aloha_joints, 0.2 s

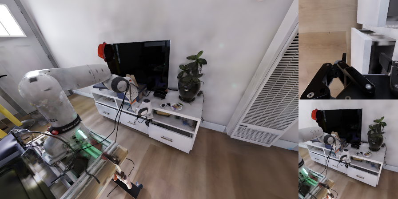R joints -14 91 -1 -73 9 168 66, 570 -160 277, 7 0 -100, 100 2 7, 70. Camera -98 -589 1121, 72 44 -54, 48 -87 -7
[-0.252, 1.588, -0.014, -1.276, 0.160, 2.939, 1.151, 0.81]

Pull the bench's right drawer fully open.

[-0.248, 1.672, -0.027, -1.226, 0.161, 2.977, 1.157, 0.80]
